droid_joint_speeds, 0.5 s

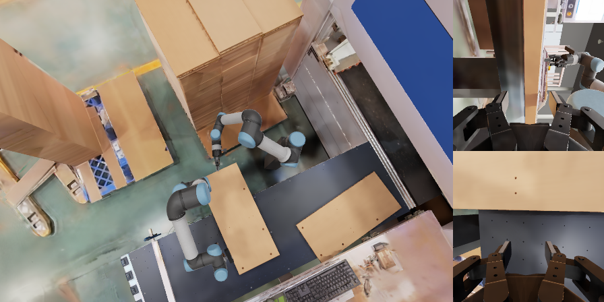R joints -316 -79 107 -96 -89 -98, 444 -369 135, -36 6 -93, 93 2 -36, 45. L joints -194 -37 90 -53 -21 90, -62 -151 7, 93 -36 0, -1 0 100, 55. Camera 196 -194 1941, -18 8 -98, 42 91 0

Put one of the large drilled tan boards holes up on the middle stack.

[-0.02, 0.09, -0.12, 0.22, 0.00, 0.02, 0.47, -0.11, -0.13, 0.32, -0.18, 0.09, -0.01, 0.35]
